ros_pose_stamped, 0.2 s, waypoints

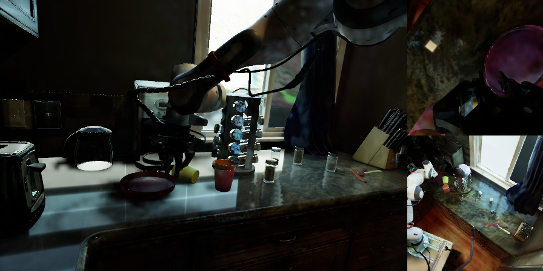R 707 216 75, 9 4 -100, 89 44 10, 32. Camera 80 583 349, 77 -60 -19, -60 -80 7
pose: {position: {x: 0.7068, y: 0.2157, z: 0.0754}, orientation: {x: 0.526, y: 0.849, z: 0.041, w: 0.025}}
gripper: {position: 0.0317}

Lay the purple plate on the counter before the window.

pose: {position: {x: 0.7093, y: 0.2176, z: 0.0408}, orientation: {x: 0.524, y: 0.850, z: 0.041, w: 0.026}}
gripper: {position: 0.0318}
